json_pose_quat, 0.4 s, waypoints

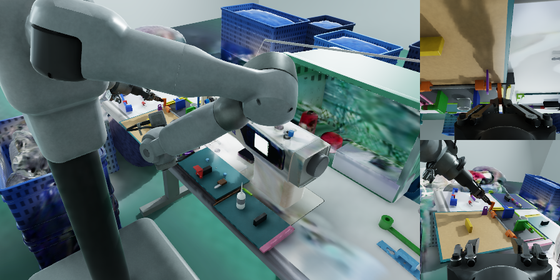R 318 69 123, 48 79 -37, 88 -42 23, 58. L 442 325 70, 79 -1 -61, 3 100 2, 8. Camera -124 -763 711, 50 65 -58, 80 -61 0
{"right": {"position": [0.318, 0.069, 0.123], "rotation": [0.211, -0.665, -0.495, -0.518], "gripper": 0.058}, "left": {"position": [0.442, 0.325, 0.070], "rotation": [0.442, 0.018, 0.897, 0.002], "gripper": 0.008}}

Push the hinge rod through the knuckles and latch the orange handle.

{"left": {"position": [0.443, 0.316, 0.070], "rotation": [0.437, 0.018, 0.899, 0.000], "gripper": 0.006}}
